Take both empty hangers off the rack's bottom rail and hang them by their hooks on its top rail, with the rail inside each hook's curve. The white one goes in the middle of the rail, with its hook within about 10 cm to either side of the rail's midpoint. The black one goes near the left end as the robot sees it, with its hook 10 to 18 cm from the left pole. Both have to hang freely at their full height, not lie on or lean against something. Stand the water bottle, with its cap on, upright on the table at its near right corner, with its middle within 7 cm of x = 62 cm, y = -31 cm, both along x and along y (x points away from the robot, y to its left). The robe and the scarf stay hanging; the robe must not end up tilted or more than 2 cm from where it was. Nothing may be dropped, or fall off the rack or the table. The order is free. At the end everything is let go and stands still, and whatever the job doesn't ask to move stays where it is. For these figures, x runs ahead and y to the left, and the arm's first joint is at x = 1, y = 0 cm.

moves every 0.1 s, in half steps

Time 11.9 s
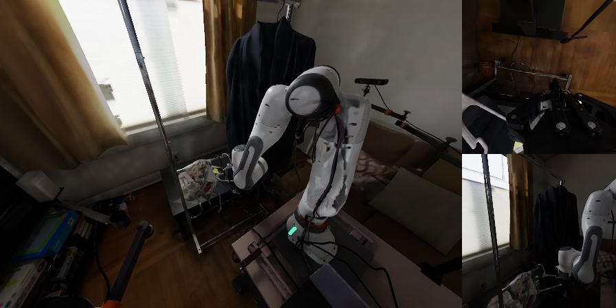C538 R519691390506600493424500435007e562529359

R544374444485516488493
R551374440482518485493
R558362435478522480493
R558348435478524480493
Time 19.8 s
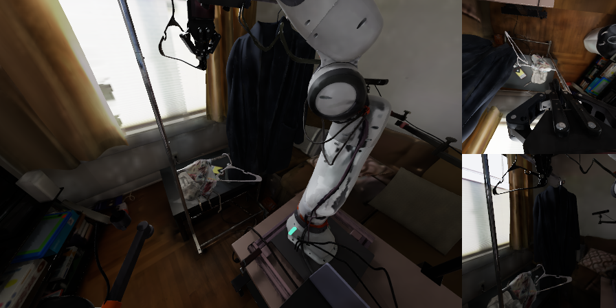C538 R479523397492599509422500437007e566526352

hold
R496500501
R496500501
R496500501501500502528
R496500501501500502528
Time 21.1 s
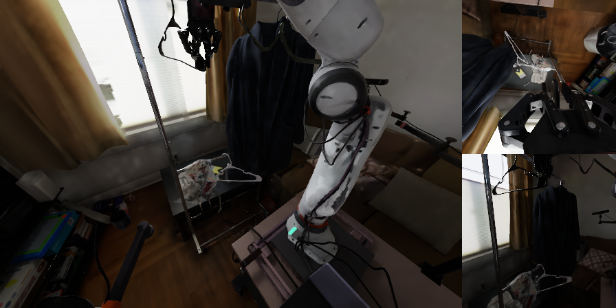C538 R479523397492599509422500437035e567526352

hold
hold
R514500480500500500507
R532500459500500500507
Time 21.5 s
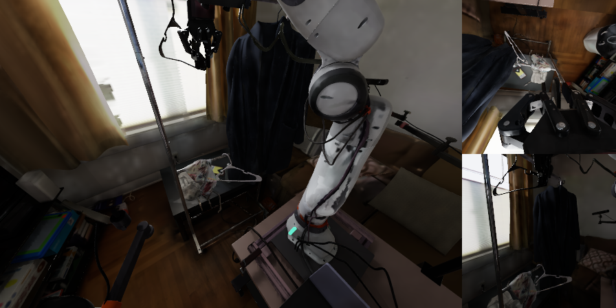C538 R479523397492599509422499437036e567526351

R553516447499496498513
R570532441497494499507
R581546446497492497506
R582568469495486498500
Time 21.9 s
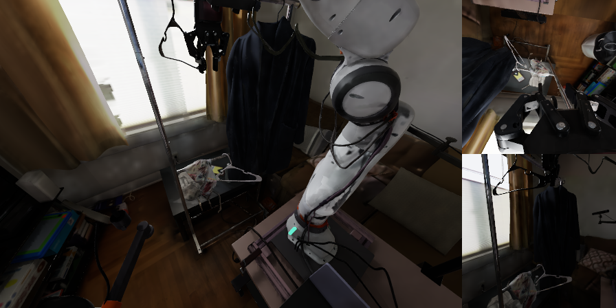C538 R485526389492599507425499434049e578523344

R577584490492482496500
R571596502490480497500
R555582506493484498500
R547582507494486500500
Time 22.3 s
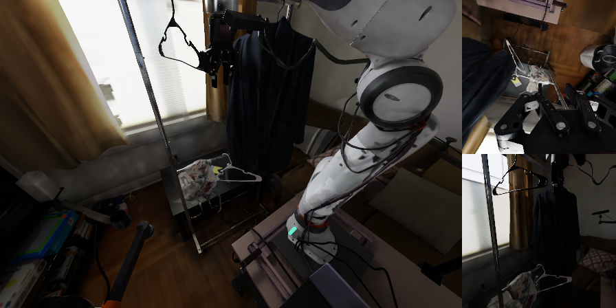C538 R494537390494600502431497428049e589523337

R543584508496488499500
R542590511496488501500
R537572508496490501500
R535574509497492503500
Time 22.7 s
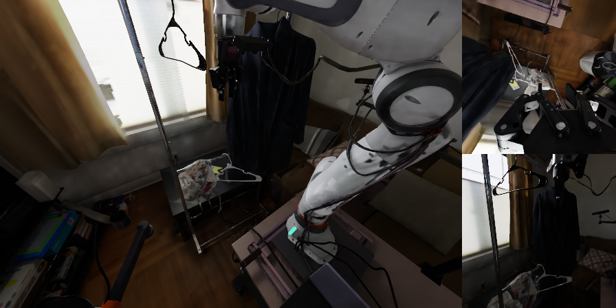C538 R499549392494600498434495425049e596523334

R536576511498492505500
R535584515498492505500
R531568510499492504500
R529570511499494504500
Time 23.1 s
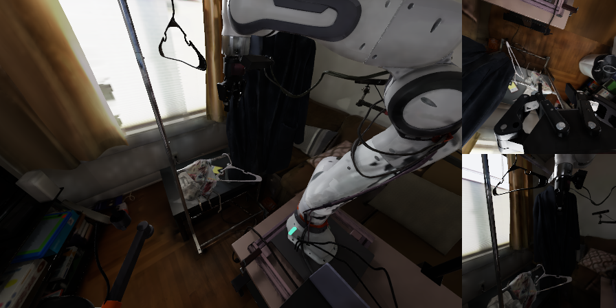C538 R503560396493600496437493423049e601524331

R529574511499494504500
R531582515499494504500
R526566512499496504500
R526568512499496504500
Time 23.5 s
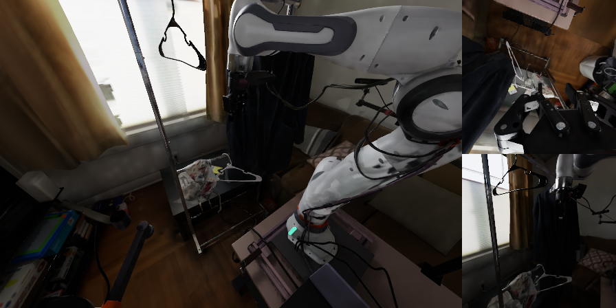C538 R506572399492600495438491422049e605525329

R524570515502496506500
R528578518502496506500
R524564513502496506500
R524566515502496506500
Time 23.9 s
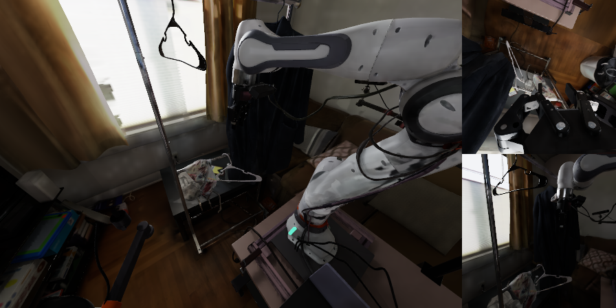C538 R510583402490599494439490421049e608526328

R523568517502496506500
R526576520502496506500
R521562516502496506500
R523564517502496506500
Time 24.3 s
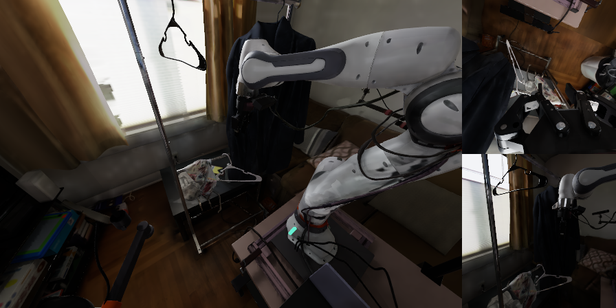C538 R513595405488599494440488421049e610526327

R521566518502496506500
R524574521502496506500
R521560516
R521562518
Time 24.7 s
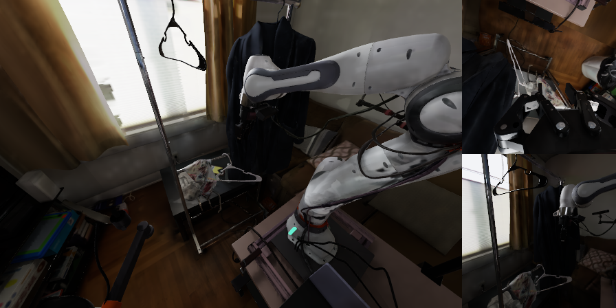C538 R516606408486599493441486421049e610527327

R522564520
R526574525503496503500
R521560522
R523564524503496503500
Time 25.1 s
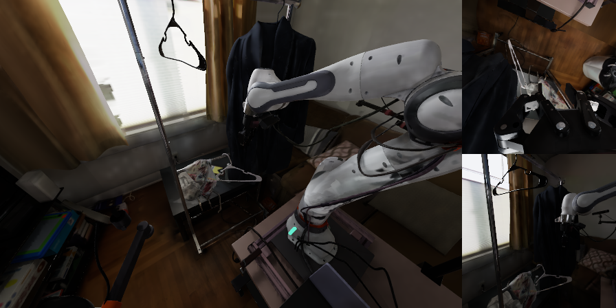C538 R520616410484598493441485421049e611527328

R522568526503494501500
R526580531503494501500
R520566527502494499500
R523568528504494499500
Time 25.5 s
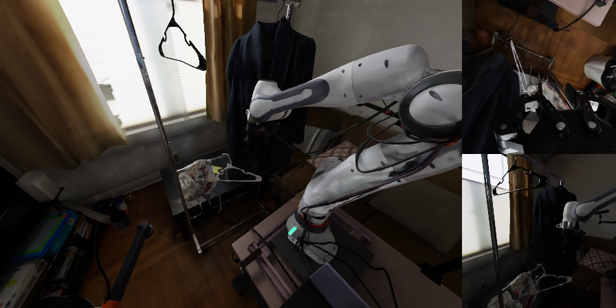C538 R524627413482598493442484420049e610526330

R523570530504494499500
R528578532504492499500
R525564527504494499500
R529568528503492497500
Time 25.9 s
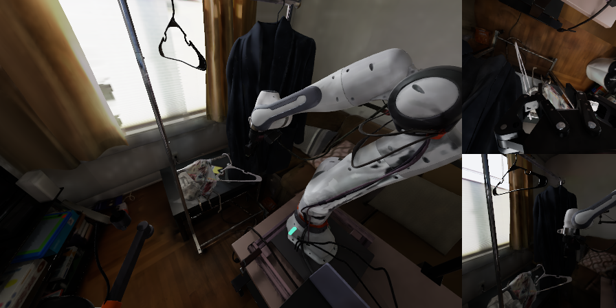C538 R528637416482598493443484419049e607525332

R529570528505492496500
R534578530505490496500
R528564526505492496500
R533566527504490494500
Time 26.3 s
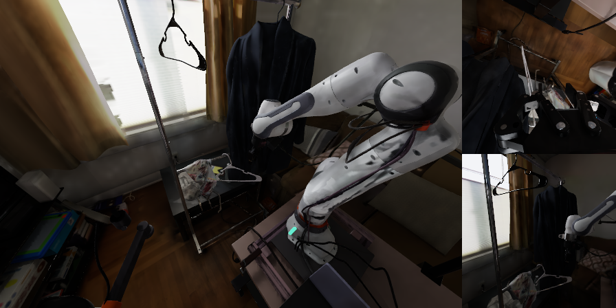C538 R533648418482598494445485418049e603524337

R537568527504490494500
R544576529506488494500
R537564525504490494500
R538566525506488494500
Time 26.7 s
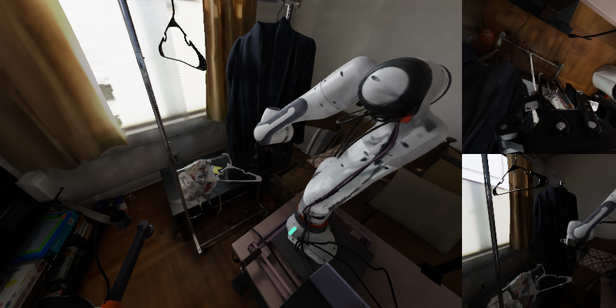C538 R539658420484599495448488416049e599523343

R538566525506488494500
R538566525506488494500
R535562521504490494500
R521544518502492495500
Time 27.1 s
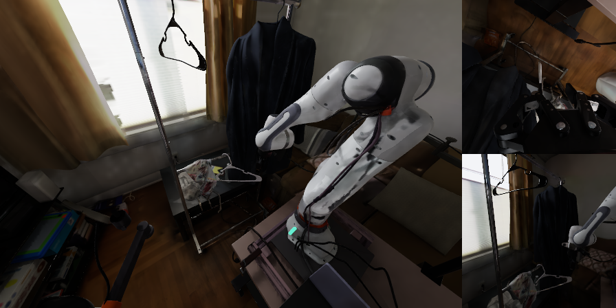C538 R546667422487599497450490414049e594523348

R513536519502492495500
R508530516503492497500
R506526517503492497500
R505524515503492497500
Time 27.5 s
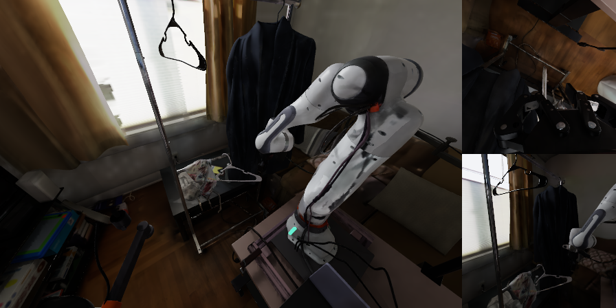C538 R549672423488599497452492413049e590523352

R503522516503492497500
R503520514503492497500
R503520514503492497500
R503520514503494497500
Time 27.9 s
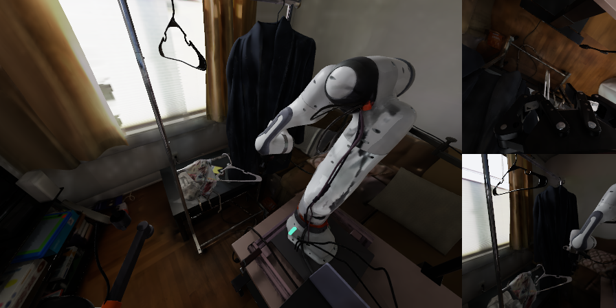C538 R551675424489599498453492412049e588523354

R500516513503494497500
R498512511504494499500
R493506511502494499500
R491502510
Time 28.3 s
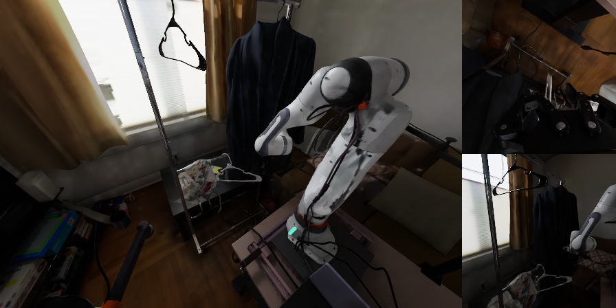C538 R552676424489599498454493412049e586524356

R491500510
R491500512
R491500512
R493500511
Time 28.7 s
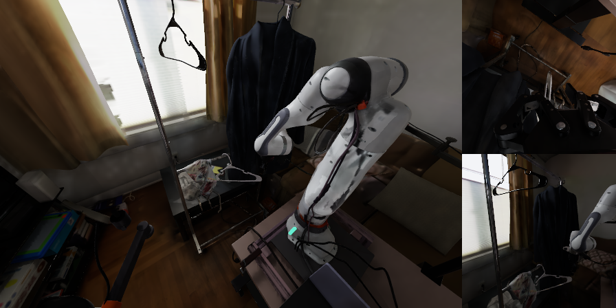C538 R551676424489599498455493411049e586524356

R497500510
R498500507
hold
hold
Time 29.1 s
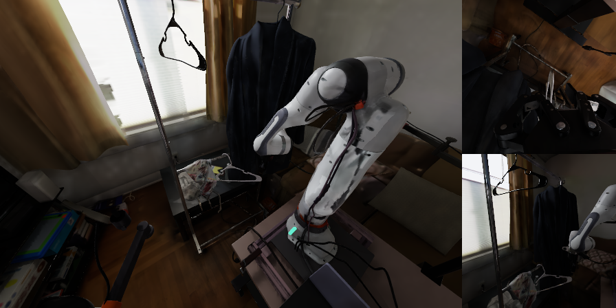C538 R551676425490599499456494411049e585524357

hold
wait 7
R498518494500500500500
R496538495501502497500
R496560495
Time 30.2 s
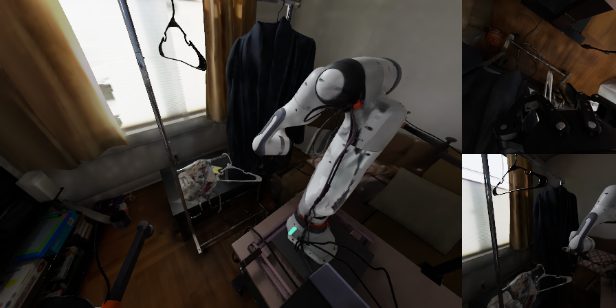C538 R550678424488599498455492411049e582525358

R498576501504500494500
R499582504506498492492
R501582510505498490492
R503572514503496490490
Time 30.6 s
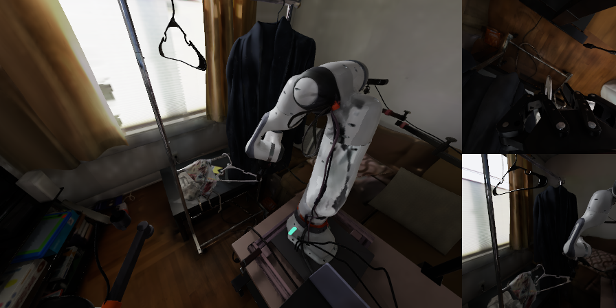C538 R548688423488599499454493411041e570528364

R503562516502498493500
R506542517
R506524517
R505512515
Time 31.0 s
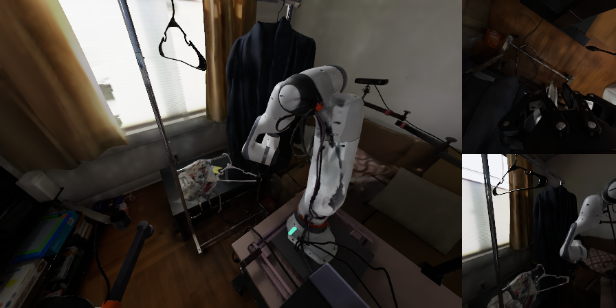C538 R548694423490599498454494411037e562532369

R504506511
R503502508504500499462
R505502507504500499462
R504502505504500499465
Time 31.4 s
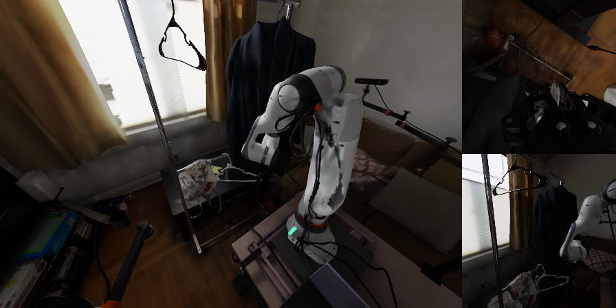C538 R548694424490600499454495411024e562532370

R503504503501500497476
R503502501501500497486
R502502499500500500493
R502502499500500500493
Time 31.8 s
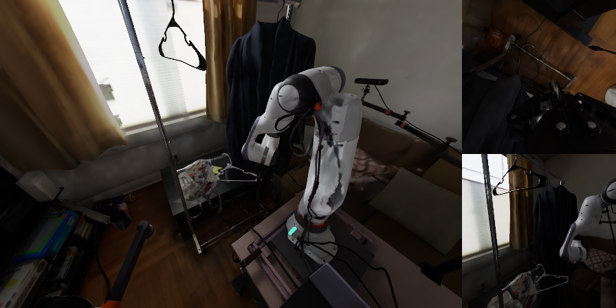C538 R549694425491600500455496411006e562532370

R502502499500500500494
hold
hold
hold
hold
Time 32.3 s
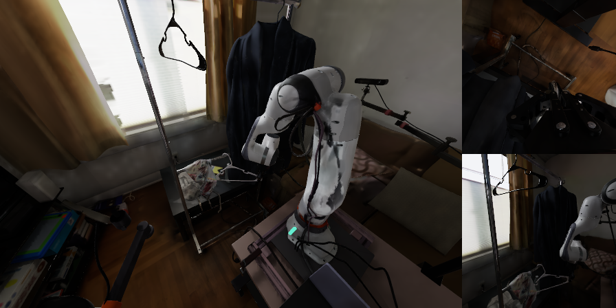C538 R549694425491600500454496411006e562532370

R498484501
R496470501
R496448501
R493426498
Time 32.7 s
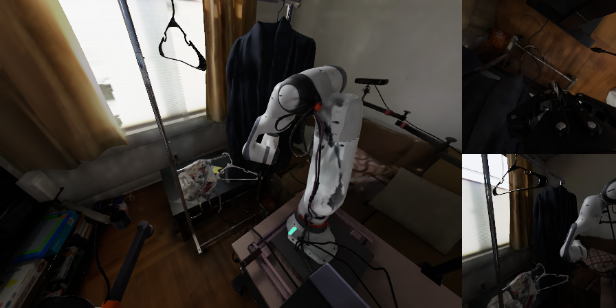C538 R550692428493600501456498410006e564532369

R486420486
R484420472494504506494
R485440463493504509494
R489460462492504507494
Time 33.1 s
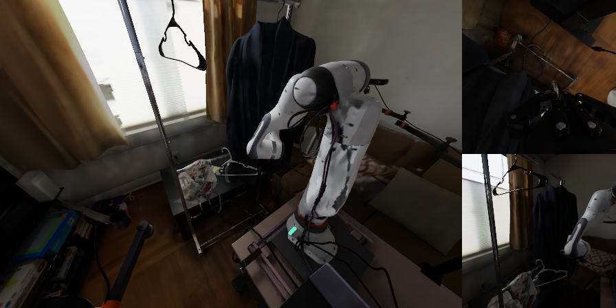C538 R549684429493600503456500410006e572527364

R491476463494504506494
R492486467493504505494
R492490471492504503494
R493490473492504503494
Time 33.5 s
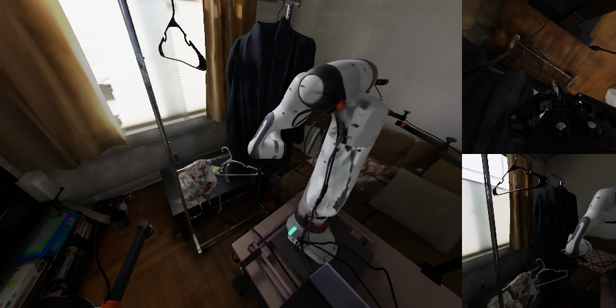C538 R549683427492600502456498410006e575526362

R492488477494504502494
R495490485
R497492491
R499496496
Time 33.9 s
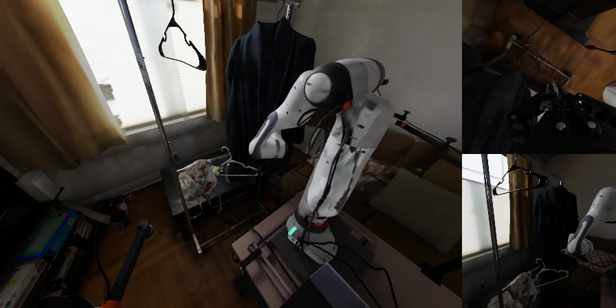C538 R548681425491600500454496411006e577525360

R503500501
R501502504
R501504504
R501504504
R501504504
R501504504
R501504504
R501504504
R501504504
R525500491
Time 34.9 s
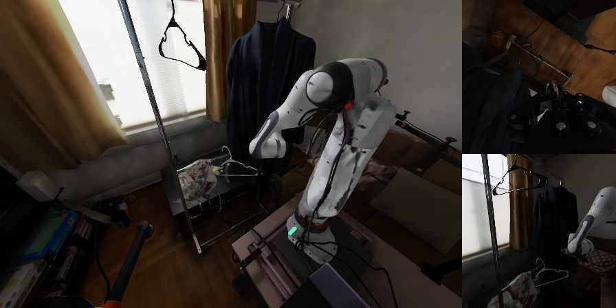C538 R548681425491600500454496411006e579525360

R546496481
R568486465495496498494
R579474453492496501494
R562468455493498505494
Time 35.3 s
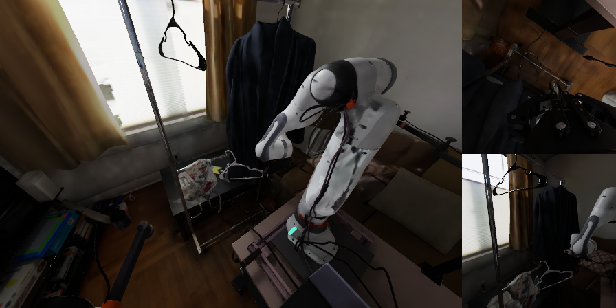C538 R558682421496600496457495410006e583525358

R535446454483492506494
R511430454474484505494
R493394456475486502494
R485362465482490502494
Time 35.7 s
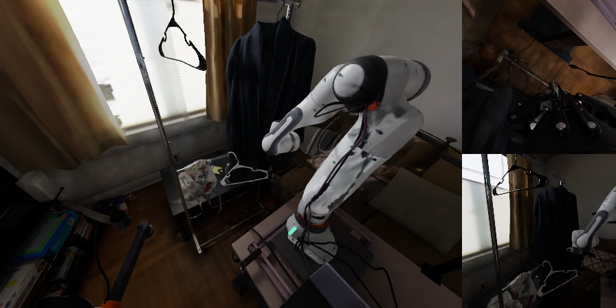C538 R562673414498599483463483409006e595523350

R482340468490498501494
R482328466497504503494
R485326463501508504494
R488326460505510502494
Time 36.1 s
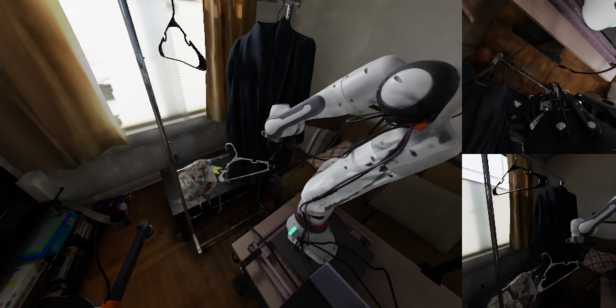C538 R559651410499598478462479410006e609526333

R490330461507512502494
R490332461509514501494
R491336463509514501494
R489338462507514502494
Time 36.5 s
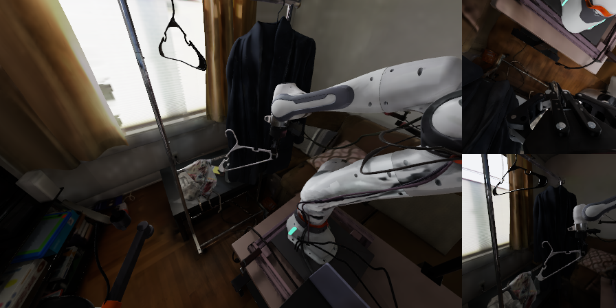C538 R559627406499598481457482412006e619532318

R486338460507514502494
R482338460505514502494
R478338461505516502494
R477340464506516504494
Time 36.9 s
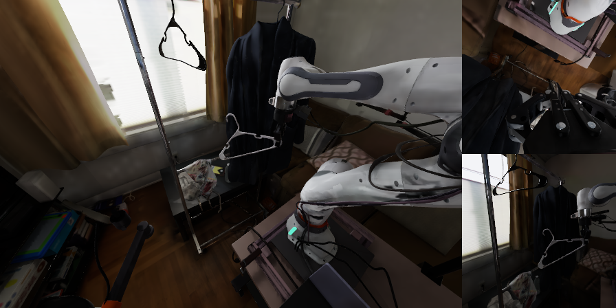C538 R558604401499599485450486415006e624537310

R473340465506514504494
R471340466504514505494
R469340466504514505494
R466340470504514505494
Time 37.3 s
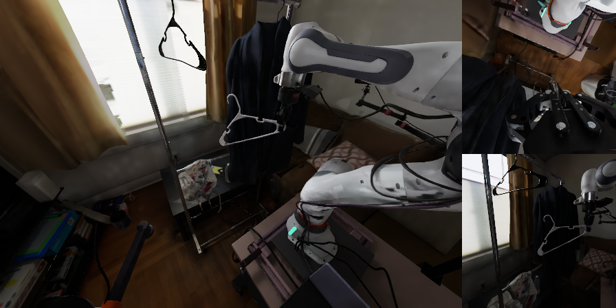C538 R556581397497599489443489418006e624538308

R462338471504514505494
R459338474504514505494e452470513
R452338479504514505494e444464522
R449340482504514505494
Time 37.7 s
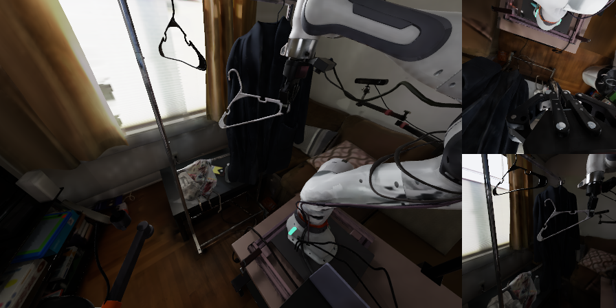C538 R553558393493600495437492423006e621537309

R445340488506514506494
R440340492506514506494
R437338495507514508494
R432338499508514510494
